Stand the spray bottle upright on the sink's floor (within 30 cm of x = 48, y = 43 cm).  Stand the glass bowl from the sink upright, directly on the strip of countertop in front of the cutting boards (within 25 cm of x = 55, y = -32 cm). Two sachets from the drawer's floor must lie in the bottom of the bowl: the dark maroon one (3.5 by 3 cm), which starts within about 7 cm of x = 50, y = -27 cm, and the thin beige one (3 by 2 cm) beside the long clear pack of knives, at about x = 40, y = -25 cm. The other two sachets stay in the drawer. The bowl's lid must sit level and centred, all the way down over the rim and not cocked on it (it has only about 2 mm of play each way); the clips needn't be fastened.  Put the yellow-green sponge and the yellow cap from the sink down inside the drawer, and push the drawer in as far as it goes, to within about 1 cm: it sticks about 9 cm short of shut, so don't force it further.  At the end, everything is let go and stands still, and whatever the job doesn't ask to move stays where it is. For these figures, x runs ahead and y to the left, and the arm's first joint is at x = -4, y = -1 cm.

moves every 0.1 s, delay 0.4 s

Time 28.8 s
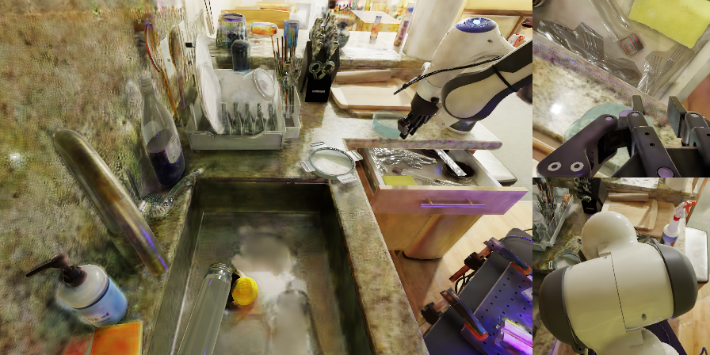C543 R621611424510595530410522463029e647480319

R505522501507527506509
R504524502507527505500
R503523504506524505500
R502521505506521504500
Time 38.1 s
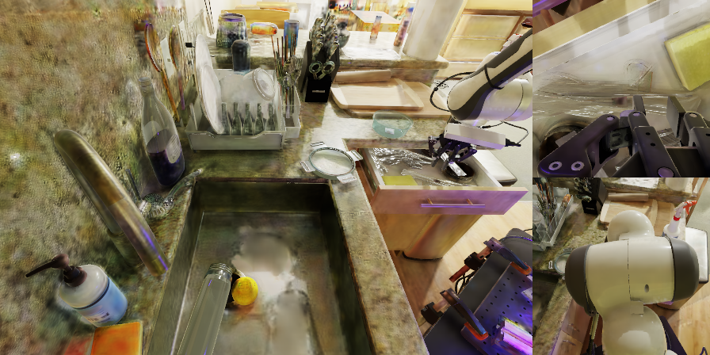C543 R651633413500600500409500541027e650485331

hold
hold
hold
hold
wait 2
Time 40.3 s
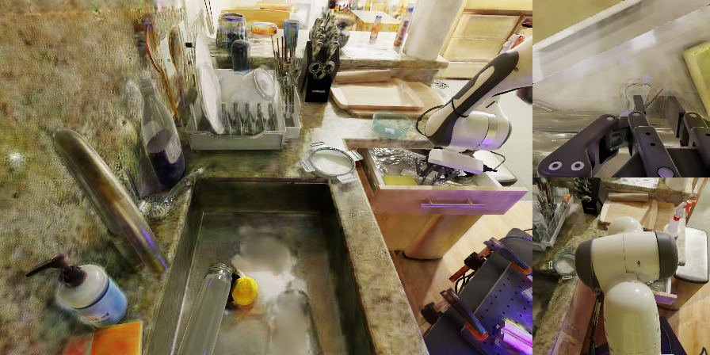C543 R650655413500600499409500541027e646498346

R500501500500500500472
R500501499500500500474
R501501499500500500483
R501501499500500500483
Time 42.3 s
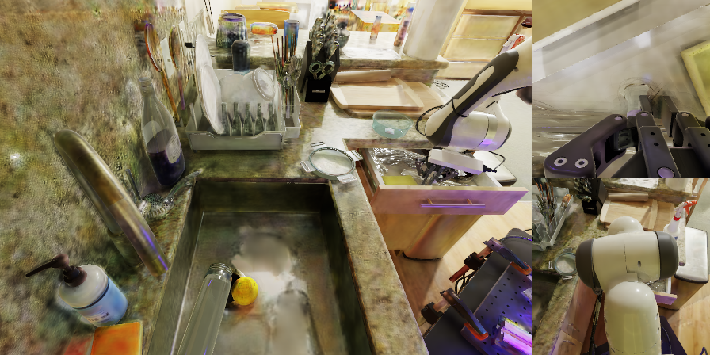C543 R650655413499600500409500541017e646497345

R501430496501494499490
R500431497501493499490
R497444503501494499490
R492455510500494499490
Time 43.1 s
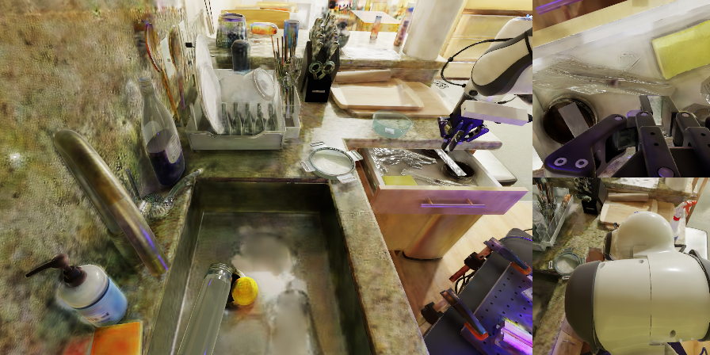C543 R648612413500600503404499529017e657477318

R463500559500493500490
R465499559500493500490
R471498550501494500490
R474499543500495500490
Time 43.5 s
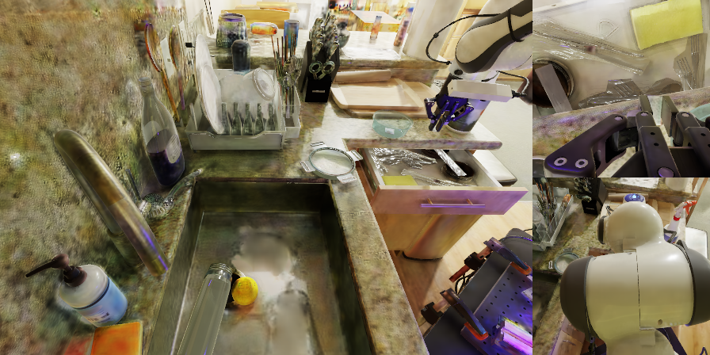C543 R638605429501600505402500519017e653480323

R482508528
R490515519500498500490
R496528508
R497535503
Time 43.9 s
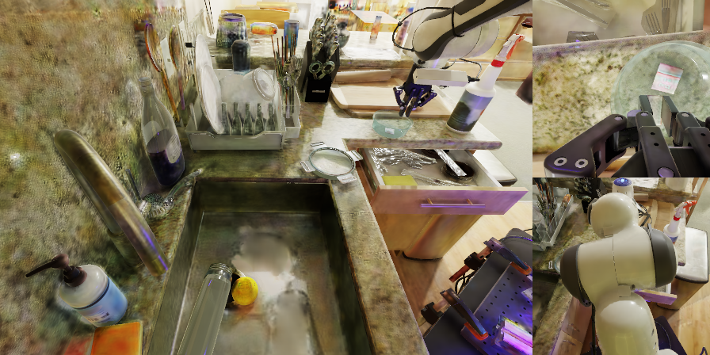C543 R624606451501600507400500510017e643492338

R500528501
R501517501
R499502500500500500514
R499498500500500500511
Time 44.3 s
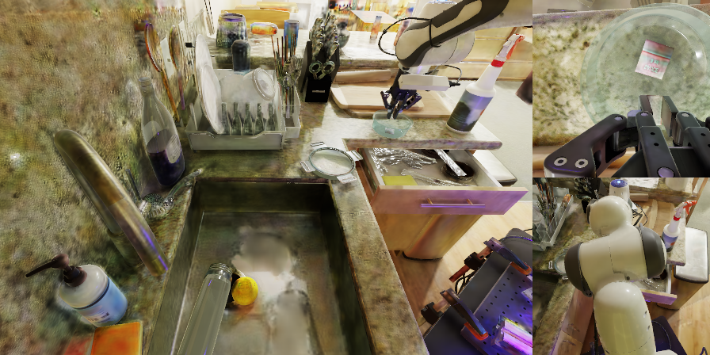C543 R620615457500600507400500507017e640500345

R499498500500500500511
R500498500
R500498500
R500498500
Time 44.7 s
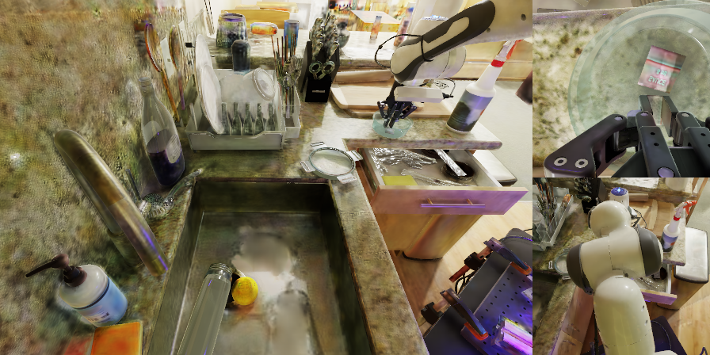C543 R620622457500600507400500507020e639504348

R500498500
R500498500
hold
hold
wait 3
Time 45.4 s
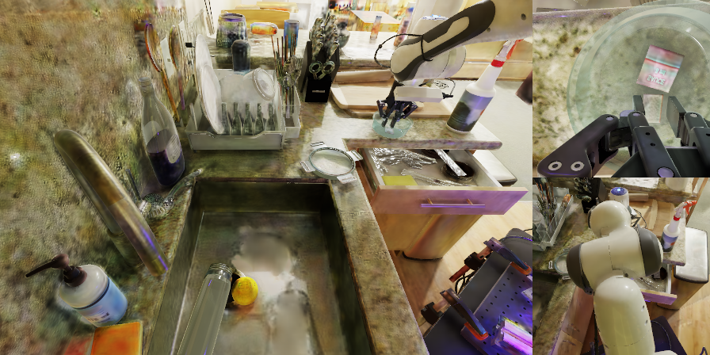C543 R620622458500600507400500507028e639504348

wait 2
R500487499
R500475499
R502453498500501500500
R504443497500502499500
R514439495501509498500
R523442494502514498500
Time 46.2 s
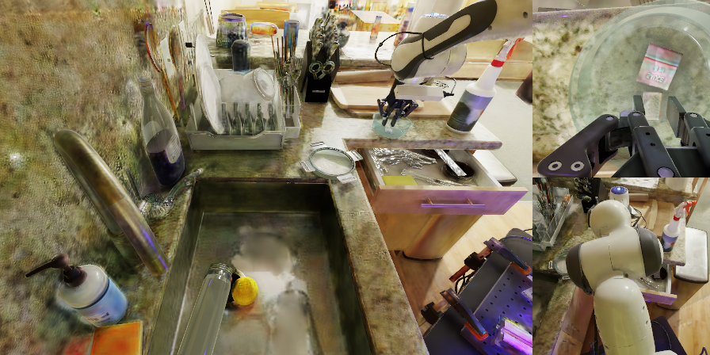C543 R620619458500600507400500507028e639502347

R534448494504518497500
R537449494504521496500
R537450493504522495500
R536449494504522496500
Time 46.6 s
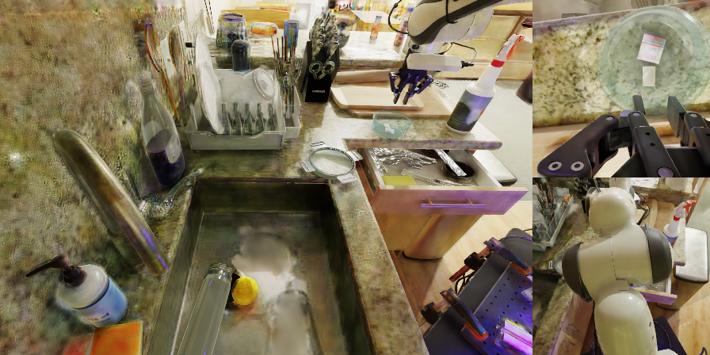C543 R624595457502600508401501516028e643493339

R538449495505522496500
R538448494505522496500
R538451496504522496500
R540452498504522496500
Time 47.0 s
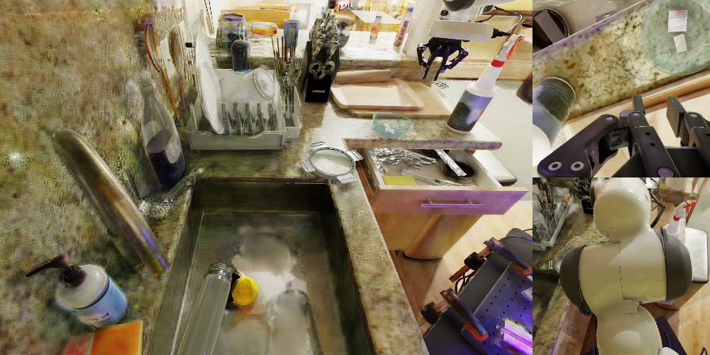C543 R639573455510599512411504546028e649485330

R546456504504523495514
R548459506504523496514
R545469509504520496530
R542476512503518496520
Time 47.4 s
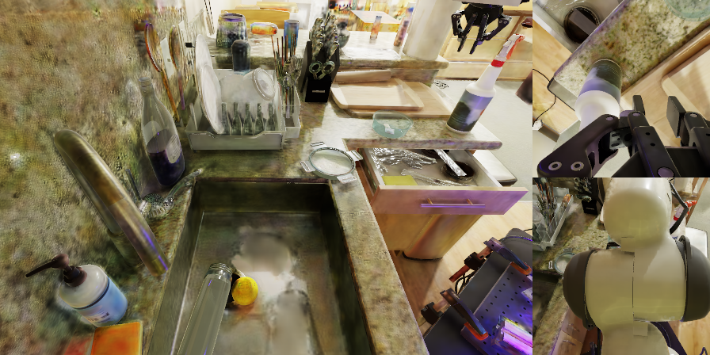C543 R656552453520597514432503573028e653480324

R528486510502512497517
R519491509501508499509
R507497504501503500500
R502499502
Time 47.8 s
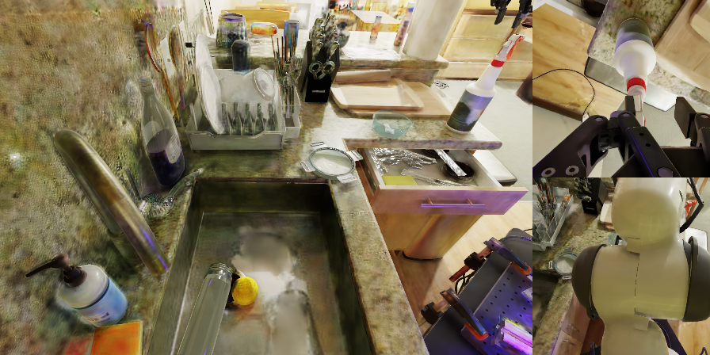C543 R676536455530595513458501591046e655482327

R498501502
hold
hold
hold
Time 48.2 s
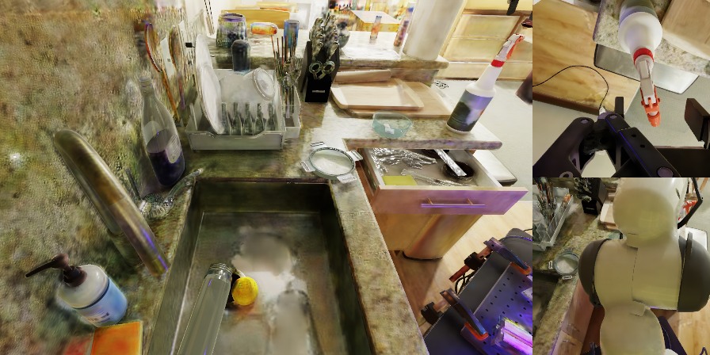C543 R683533457533594511468500595060e655484331

hold
hold
hold
hold
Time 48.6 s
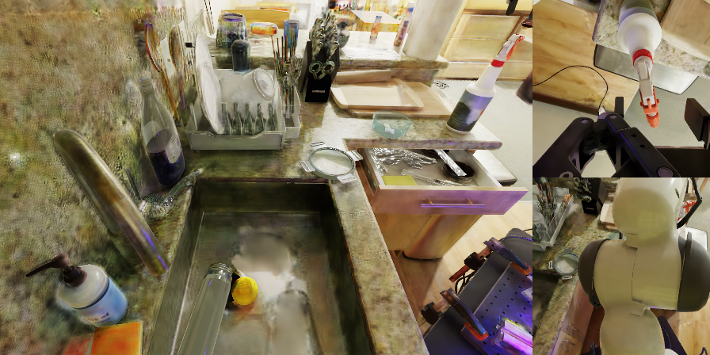C543 R682533457533594511468500595060e655484331

R502506499500493500500
R504513499500487500500
R508524498501483501486
R509530498500481501486
R510535501500487500488
R510536505501495500500
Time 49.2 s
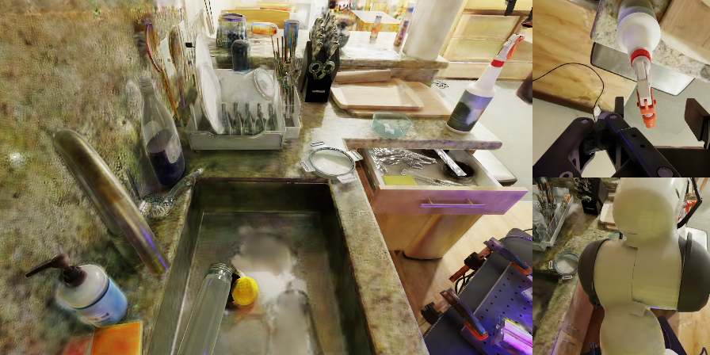C543 R683534458532594513461501592060e655484330

R507529506
R506523505
R503510502500499501460
R500503500500499500460
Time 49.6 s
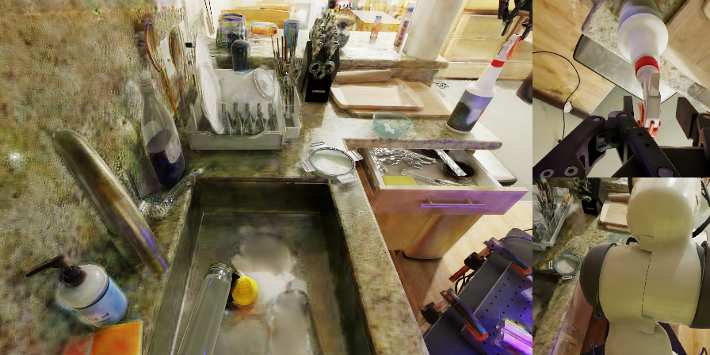C543 R687547458528594519443500582045e658481326

R498499499500500500460
R498499499500500500467
R499499499500500500477
R500499499500500500486
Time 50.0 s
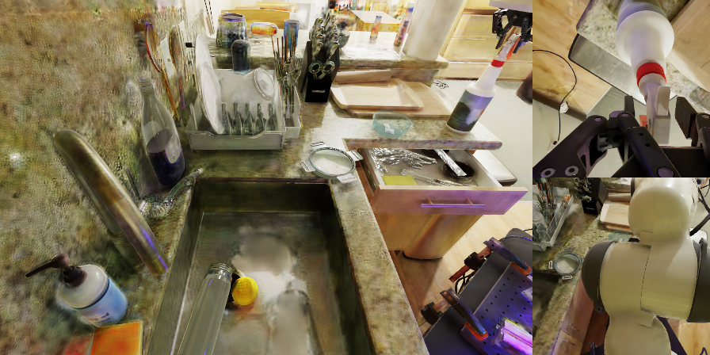C543 R689554460528594520442500582038e658482328

R500499499500500500486
R500489499500500500486
R500479499
R499462499
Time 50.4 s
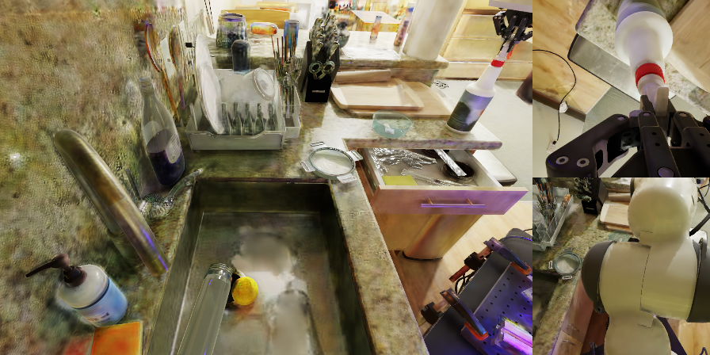C543 R689554460528594520442500581013e658482328

R498454499
R491461495499498500490
R485472492499497500490
R470488483500495500490
R460493477501493500490
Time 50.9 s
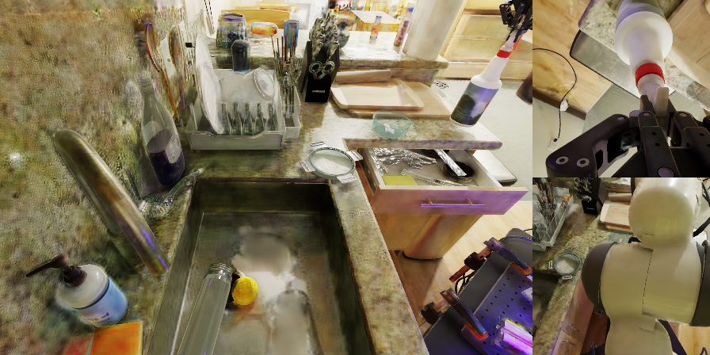C543 R689545459528594520442500581013e659481326

R449498468501491500490
R446499467501490500490
R445499467501489499490
R446499467501490500490
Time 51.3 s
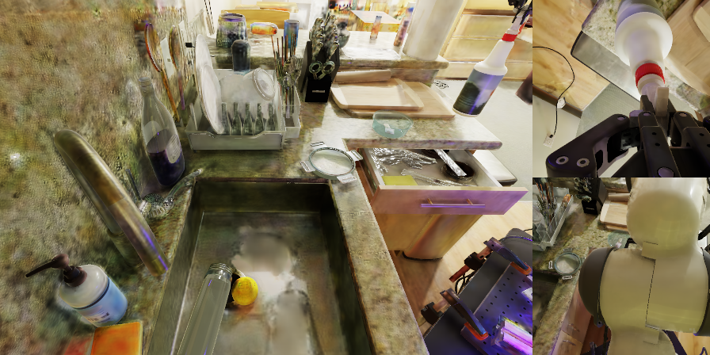C543 R680535455526594521437501578013e660478321

R446499467501490500490
R446499467501490500490
R445499467501490500490
R446499467500490500490
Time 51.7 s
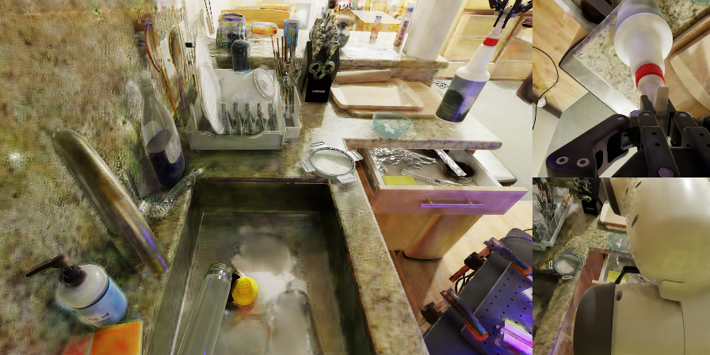C543 R657535441523594525426501567013e665473307

R446498467500490500490
R446498467500490500490
R445498468501490500490
R446499468501490500490
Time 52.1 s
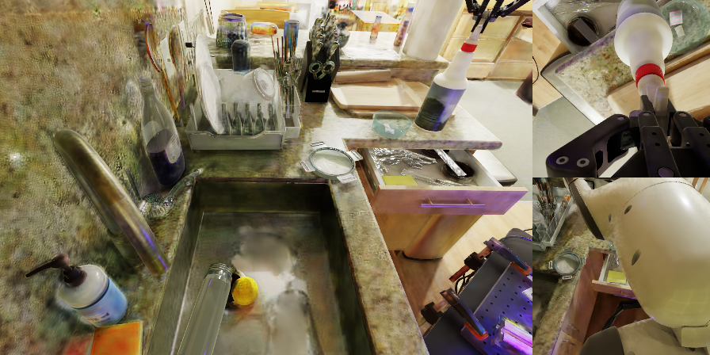C543 R633535426519594528416500555013e669472298

R445499467500490500490
R445499467500490500490
R444498467500490501490
R444498468500490501490
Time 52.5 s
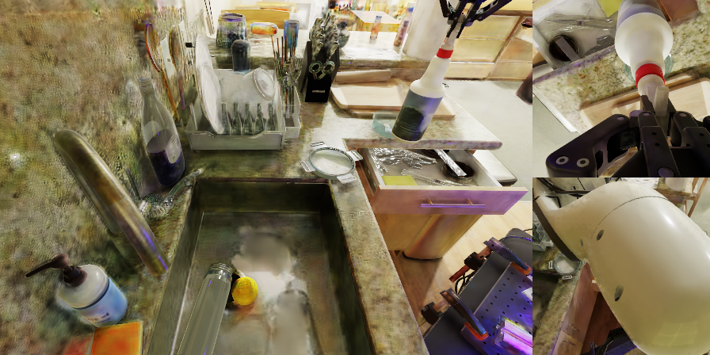C543 R610535412514594531409500541013e670471294

R443498469500490501490
R443498469500490500490
R443499469500490500490
R443498469499490500490
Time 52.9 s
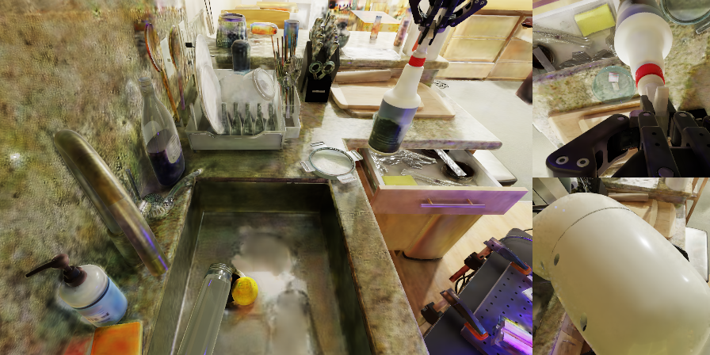C543 R587535398509594533403500526013e667471293

R443498469499490500490
R443497468500490500490
R448502471500491500490
R453505474500492500490
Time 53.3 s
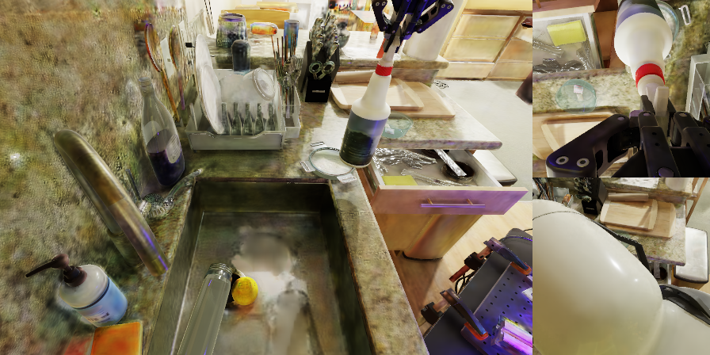C543 R563535384504594535401500510013e661472294

R465516483499494500490
R472525487500496501490
R485542495
R492553498500499501490
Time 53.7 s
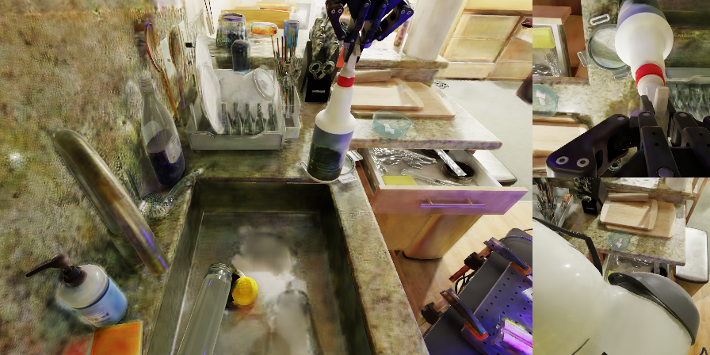C543 R541536370499594535400500495013e651473296

R497562501
R498563502
R498562502
R498561502
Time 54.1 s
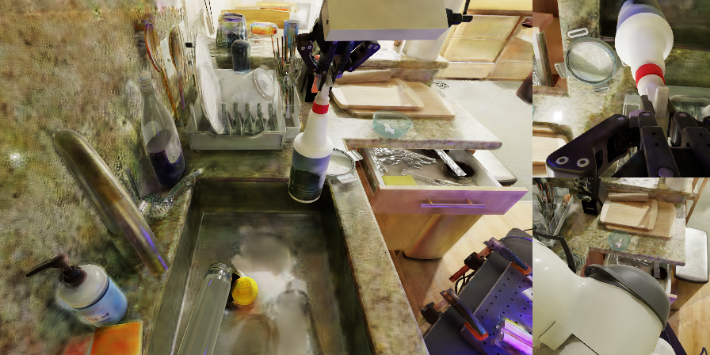C543 R532550365497594534400500490013e645475298

R498549503
R498538503
R498522502
R499514501
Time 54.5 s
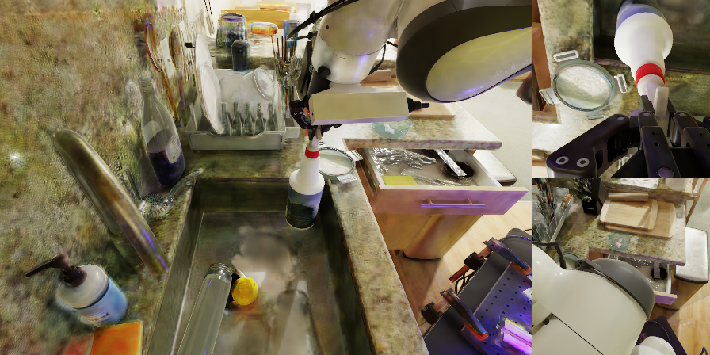C543 R532576364497594533401500490013e640477301

R498507502
R499504502
R499502502501500500536
R499500501501500500536
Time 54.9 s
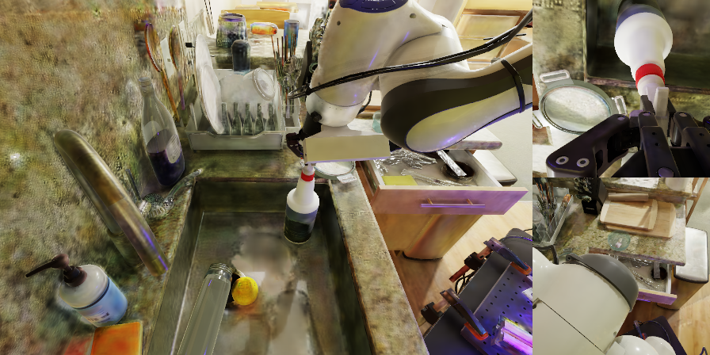C543 R532591364497594533401500490013e635480304

R498499501500500500536
R500501501500500500526
R500502501499500500517
R500502501500501500507
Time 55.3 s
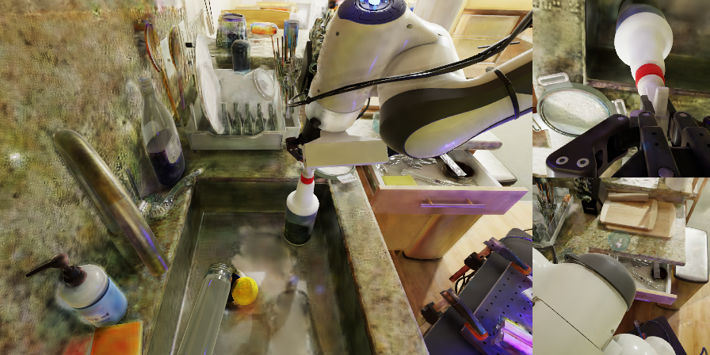C543 R532593365497594534401500489018e634480304

hold
hold
hold
hold
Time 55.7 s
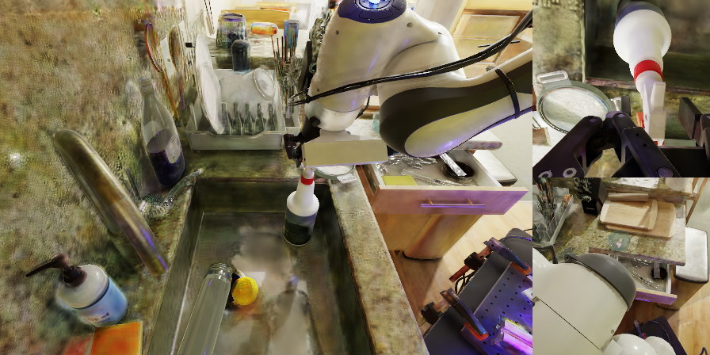C543 R532593365497594534401500489049e634480304

hold
hold
hold
hold
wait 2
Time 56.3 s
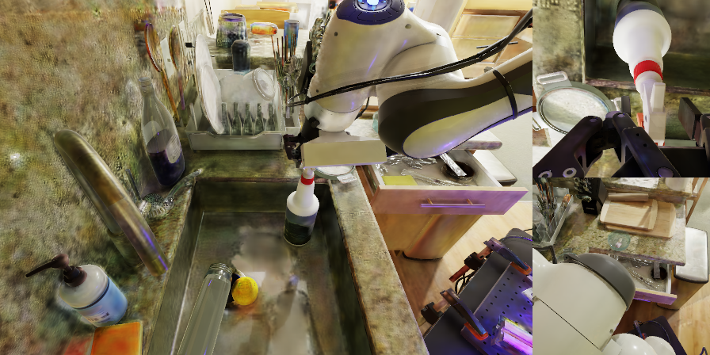C543 R532593365497594534401500490049e634480304

hold
R500487495500500500506
R501473490500500500506
R500464482499498499505
R498467479498496499500
R486484474497492498500
R478496471496488497500
R465507460494482496500
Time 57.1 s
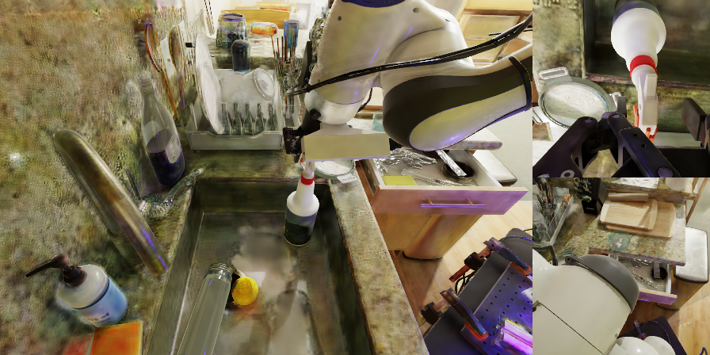C543 R531586363496594535401500489055e636479303

R457512455493477495500
R456524454492474494500
R458532456492473493500
R466545466491472494500
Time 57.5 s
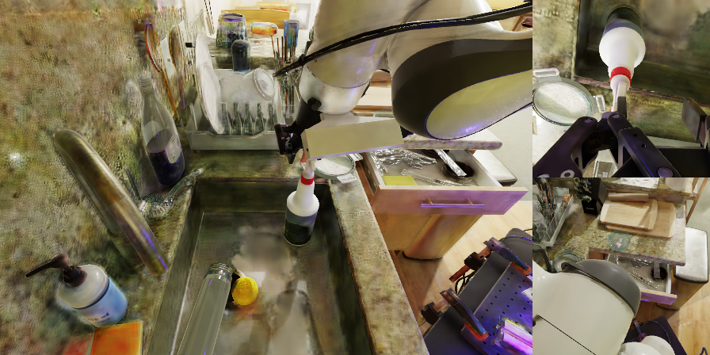C543 R524580351494595531403502474055e636479300

R471552471491471494500
R481560481492473495500
R486564487493475495500
R491559491493478496500
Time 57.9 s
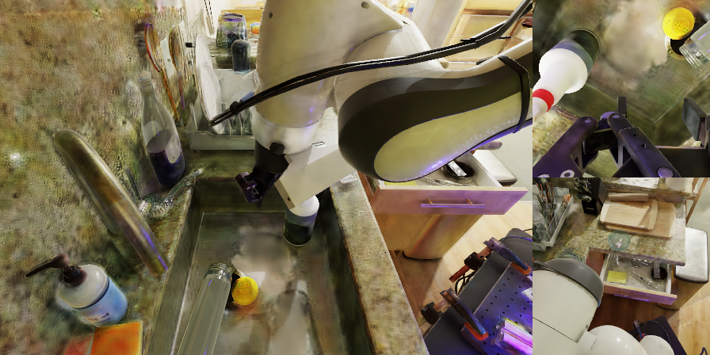C543 R507592333493598518421506439055e623486303

R491552493494481496500
R494535495496486497500
R496523496497491498500
R498507498498496499500
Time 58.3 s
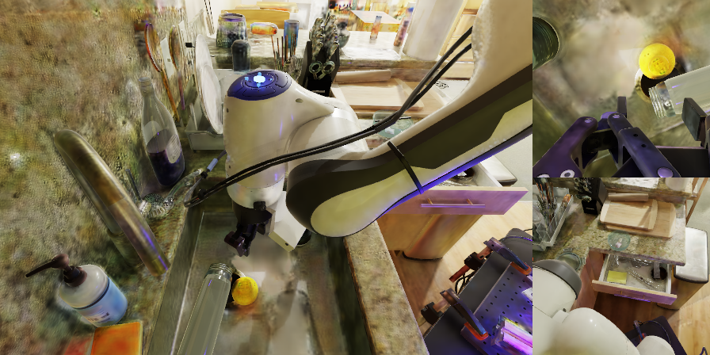C543 R500618325497600506450503413055e609499309

hold
R500498499
R501498498
R501499499
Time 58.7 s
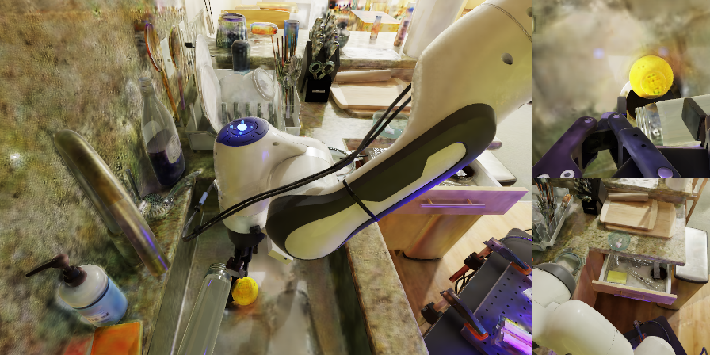C543 R498632323500600500467500406055e603509313

hold
hold
hold
hold
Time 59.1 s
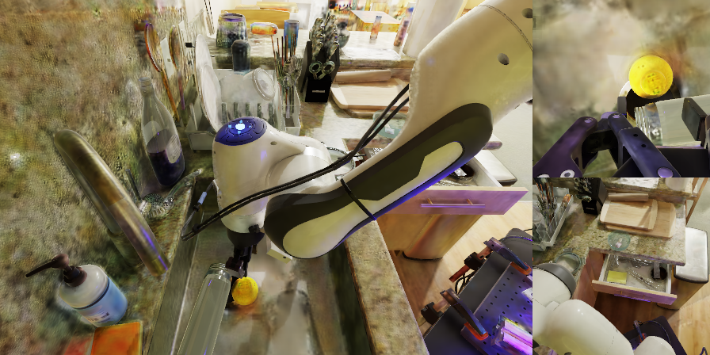C543 R498632323500600500467500406055e602510313

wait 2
R498513497500495500500
R496527495500490500500
R493546494501489501500
R491553495501489501500
R494541498501493501500
R495527501
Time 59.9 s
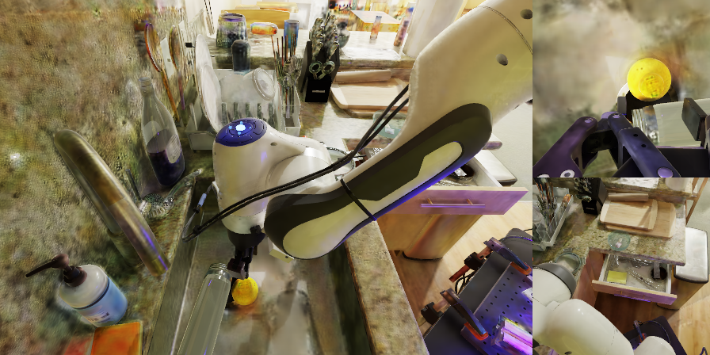C543 R498634322501600499472499404055e602512314

R498509503501500500460
R498503501501500500460
R498500501501500500460
R499500501500500500460
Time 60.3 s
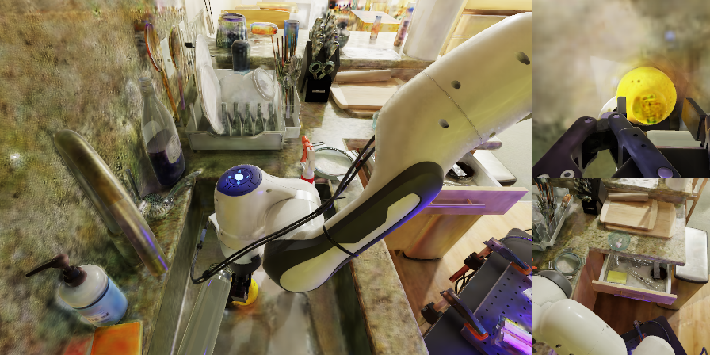C543 R497653320500600499484499401055e596522315

R500501502500500500463
R499501501500500500463
R499501500500500500463
hold
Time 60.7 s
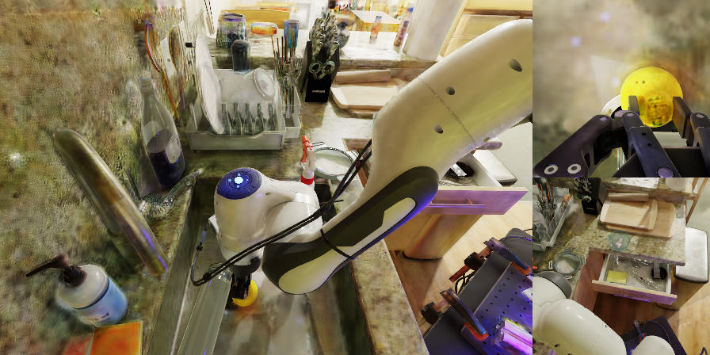C543 R496654320500600499484499401036e596524315

hold
hold
hold
hold
